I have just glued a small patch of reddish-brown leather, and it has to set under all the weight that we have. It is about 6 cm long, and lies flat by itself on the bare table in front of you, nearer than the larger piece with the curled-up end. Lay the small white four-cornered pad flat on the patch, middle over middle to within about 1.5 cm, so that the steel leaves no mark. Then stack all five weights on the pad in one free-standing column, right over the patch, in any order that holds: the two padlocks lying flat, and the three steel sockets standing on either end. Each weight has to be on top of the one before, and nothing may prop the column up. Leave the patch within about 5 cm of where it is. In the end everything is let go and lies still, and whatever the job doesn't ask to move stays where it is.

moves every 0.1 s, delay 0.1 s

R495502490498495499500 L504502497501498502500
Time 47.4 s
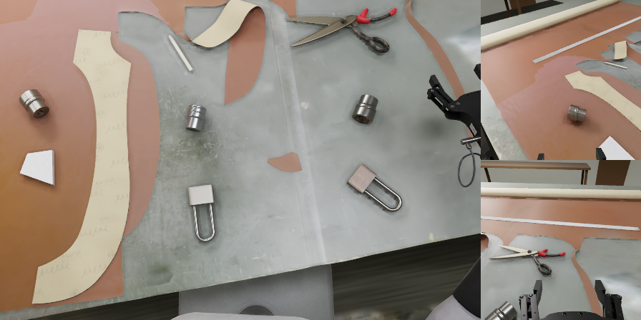C576 R580681334477530593597500524070e568704210 L364679306540558571588498452071e380661189

R490505479497491499500 L508503494503496504500
R491508464495483498500 L519511488500490503500
R489511453494476499500 L527517484497485503500e526516466
R498514451493475499500 L534520485492486499500e522511473
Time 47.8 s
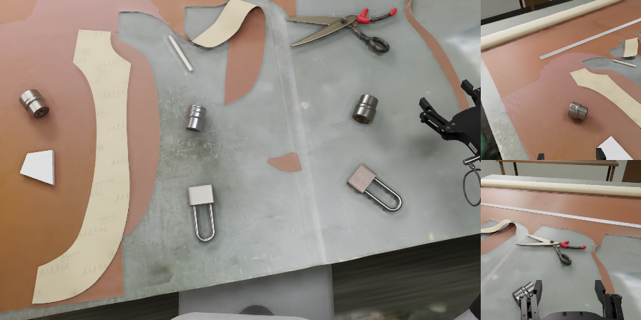C576 R573682320454534582588501548070e576700203 L370683303526560576594503465071e385666183

R500515452493475499500e549469470 L534522486488486495500
R499516450492476498500e548462467 L534521487488487494500
R495521445490476496500 L536519485488489494500
R481525452491483493500 L528514487493492497500e512511495
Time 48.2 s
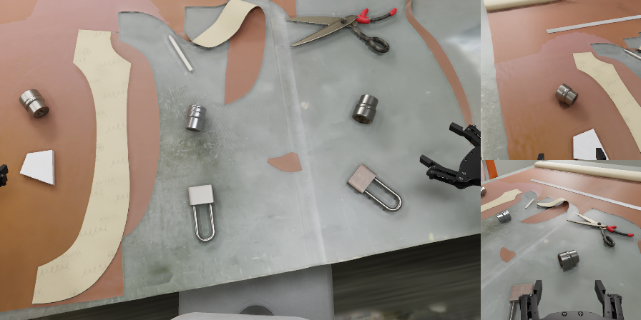C576 R570687299428540557564506577070e591689190 L383693296516573567599490486071e392671177

R469531459492490489500e511469463 L521509490497495500500e508497486
R466525468495498489500e497475459 L517514486499496505500
R473524474496505489500 L517516485501497510500
R483514482498506493500 L514511490501498506500
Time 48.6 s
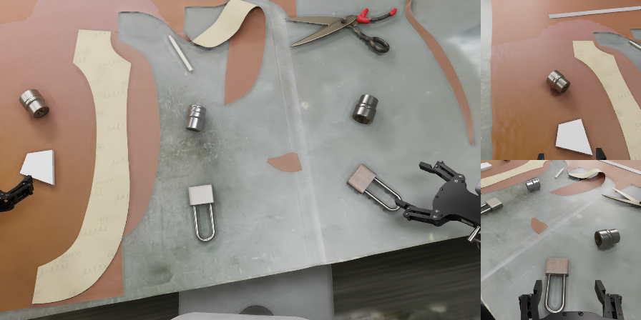C576 R560697287435556551562501578070e595678177 L390697291506574567600498493071e397672172

R490507488499505496500e495483478 L509505495501500502500e504488486
R498504495499503498500e503484487 L502502499e497486491
R498504495 L500503497
hold
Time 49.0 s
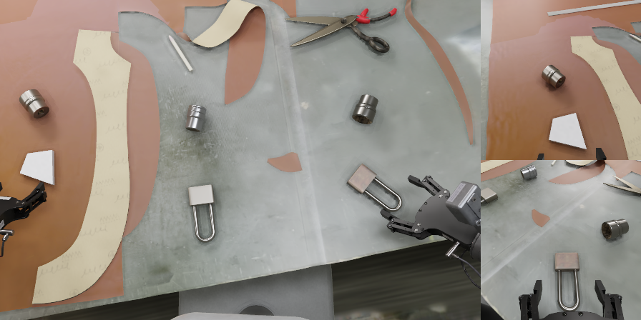C576 R558699284439558553566500575070e592674170 L392699290505573568600500494071e400670168

hold
hold
L500505506
L500511512
L500518518
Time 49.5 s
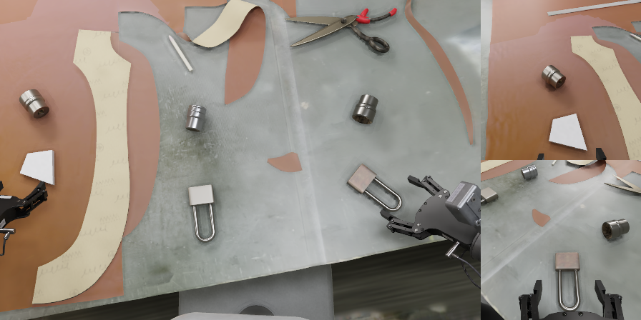C576 R558699284439559553566500576070e592674170 L392701292504573568600500493071e398670170

L501522523e482496516
L502522522e480492515
L502522517
L501517512
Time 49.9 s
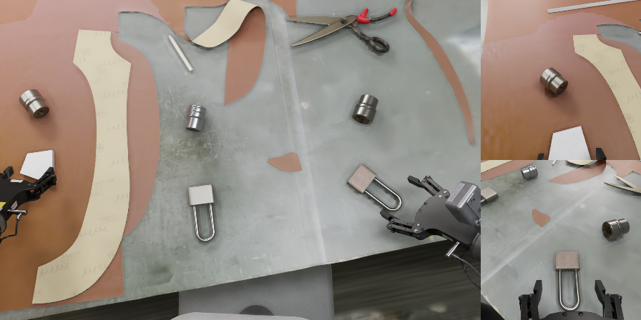C576 R558699284439559553566500576070e592674170 L392709301504573568600500494071e393670175

L501512510
L500507506e491493505
L500504504e491490503
L499503500499500501474
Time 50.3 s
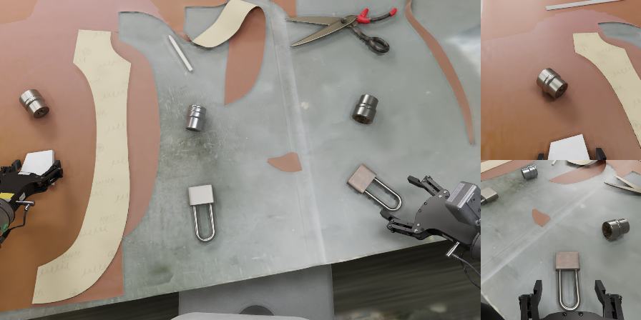C576 R558699284439559553566500576070e592674170 L392712304505573568600500493071e391669178

L500502499499500500474
L501502499500500500483
L500502500500500500487e497495500
L500502499499500500487e497495500
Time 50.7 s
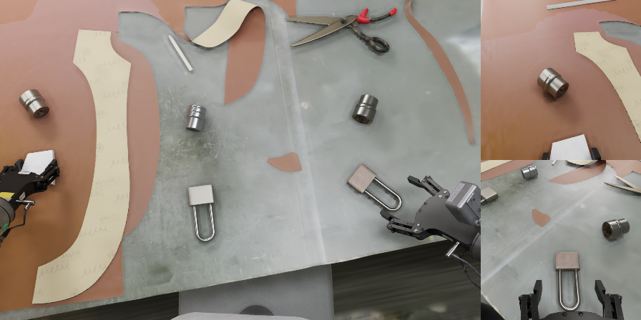C576 R558699284439559553566500576070e592674170 L392712304504573569600500494059e390668178

L500502499499500500487
hold
hold
L508492503
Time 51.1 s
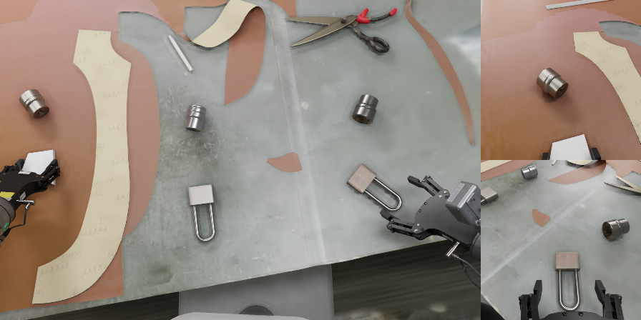C576 R558699284439559553566500576070e592674170 L392712304504573568600500493059e389668179

L515483506501501500490
L537476517509507498490
L553474526515512496490e493496507
L563481523514516494490e489493510
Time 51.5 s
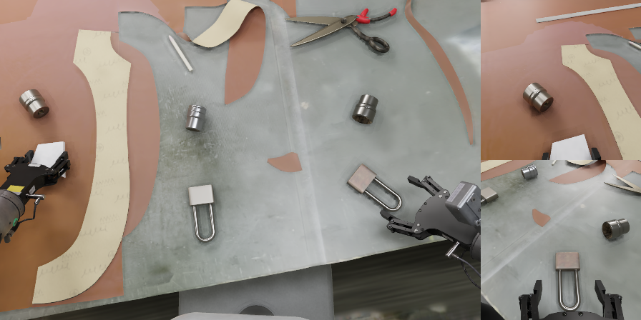C576 R558699284439559553566500576070e592674170 L405705310512565575599498486059e388669181

L565487518512518495490
L566490513510520496490
L568491510508523497490
L568494505506524498490
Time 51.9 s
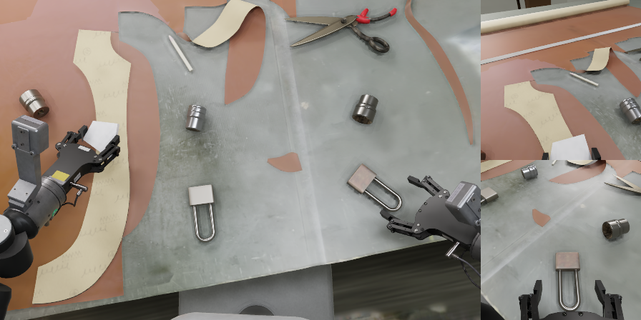C576 R558699284439559553566500576070e592674170 L433700316539552576590496457059e383666189

L567496500504524499490
L566498494502525500490
L565499491501526502490
L564501486499526505490
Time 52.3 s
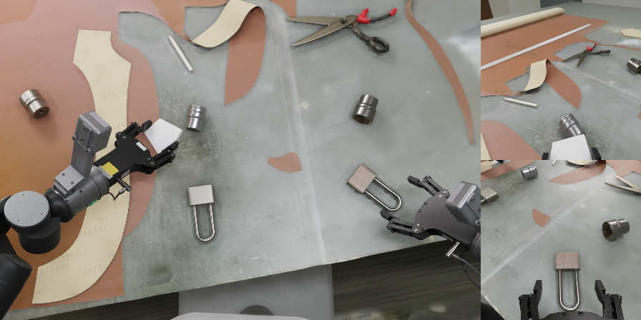C576 R558699284439559553566500576070e592674170 L461701312564551558568496427059e378664205

L563502483498526507490
L563503482498525509490
L562505481497524511490
L553504485498520510490
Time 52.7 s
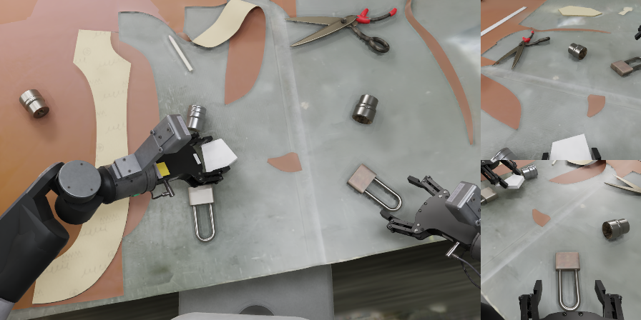C576 R558699284439559553566500576070e592674170 L486706303571565528538498407059e382671225

L544504490499516510490
L528504495499510508490
L519501499500506504490
L508500502
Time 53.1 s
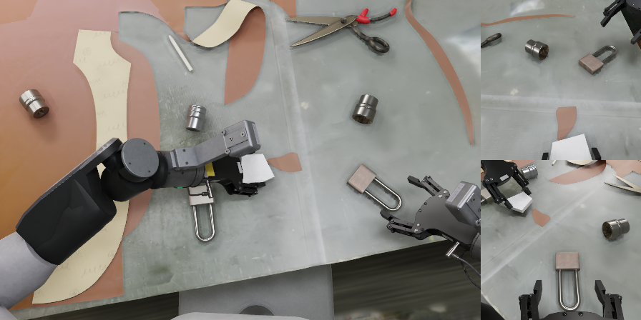C576 R558699284439559553566500576070e592674170 L498709300566573515523500403059e390676241

L503499501
hold
hold
R497506504 L508499503
R493512509500499500500 L515499505
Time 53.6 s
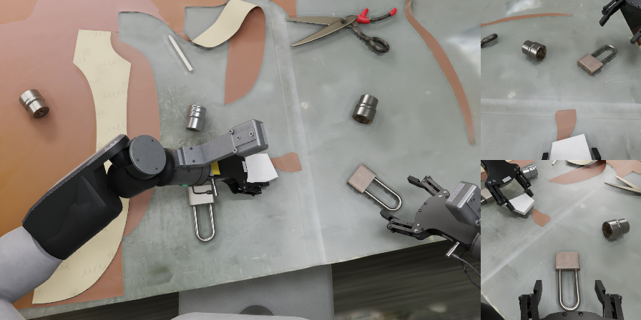C576 R557700284439559553566500575070e593674171 L500709300566573515522500402059e393677244

R487518515 L526499507
R482521518501498500500e513503517 L531501509
R481520516e511504517 L528502507
R482518514 L520504505
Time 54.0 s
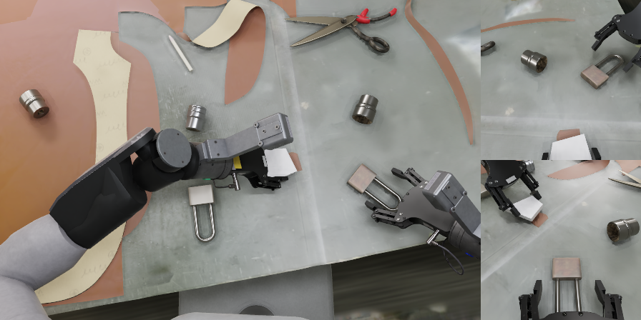C576 R551709290438559552565500576070e596676176 L510710303566573515522500402059e399680249

R487512511 L510505503e505498507
R490508508 L504506502e499496504
R494505506501500500487 L500505502
R496502504501500500487 L499503501
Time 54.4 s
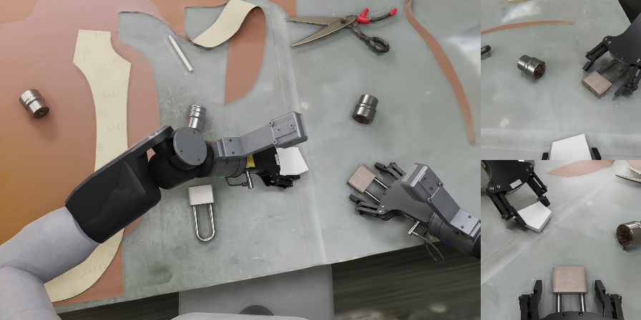C576 R547713294438559552564501577066e597678179 L513712303567573515522500402059e402681252

R499500503501500500467 L499501501501500500514
R500500502500500500473 L499501501501500500513
R500499502500500500484 L499500501500499500510
R500499501500500500487 Le497496502
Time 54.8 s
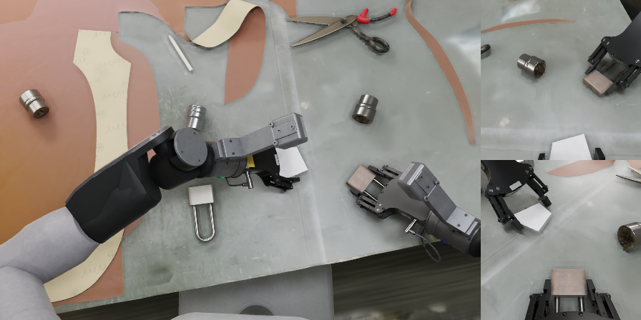C576 R547714294438559552564500577047e597678180 L513713304566573515522501402070e402680252

R500499501501500500487 Le497495502
R500499501501500500487
hold
hold
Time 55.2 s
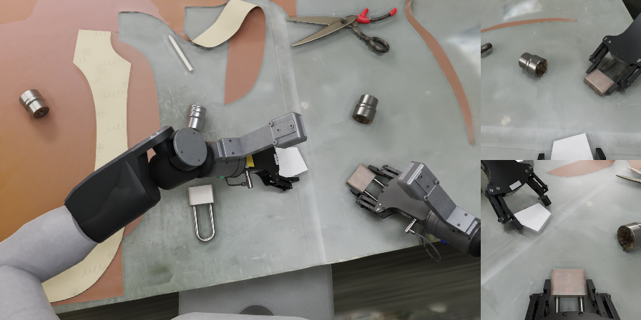C576 R547714294438559552564500577047e598678180 L513712304566573516522501403070e401680252

hold
R499491500500498500490 L496493499
R499483500500497500490 L491486498
R491471504501493499490 L483474497
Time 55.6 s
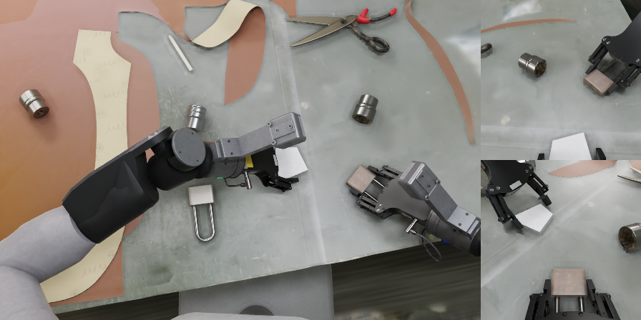C576 R547711294437559550563501578047e599678183 L511710303566573515522500402070e399677252

R483465505501489500490 L478466497
R471473508502489499490 L478473497501510503500
R462488510502492499490 L479484497501519505500e478452518
R455498507501492500490 L475491501503523507500
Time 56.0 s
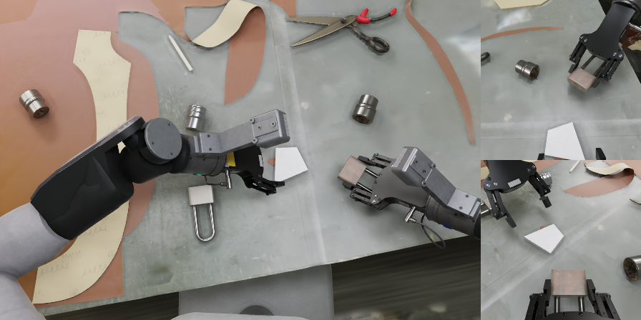C576 R536702297431559542553501585047e604678193 L504700299566575504507500400070e393668255

R456504507501493500490 L473492500503526508500
R464506505501494500490 L475495499503527508500
R472507504501496500490 L477496500504527506500
R483506503501498500490 L479498499503527505500
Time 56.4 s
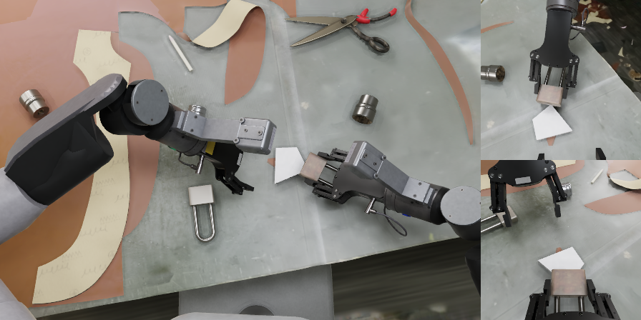C576 R521705298428559537546500589047e605681203 L494698297556581482466503406070e391651262

R489504502500498500490 L480499498503527504500e506465517
R495502502 L481500498503528503500e507445518
R498499501 L477502501504528505500
L476502503504527505500
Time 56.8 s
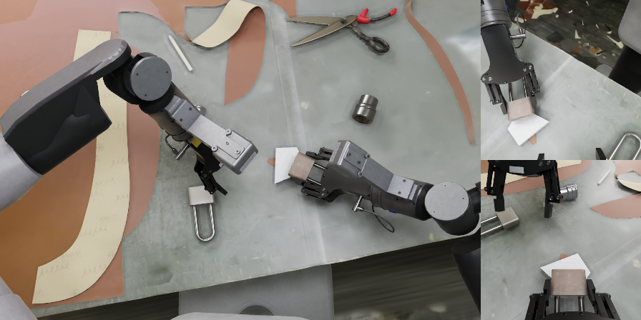C576 R519707299428559536544500590047e604682206 L486698294541584464430504429070e395635268

L475502503504528504500
L473503503503528503500
L473503502501528503500
L476503503500523504500e543458510
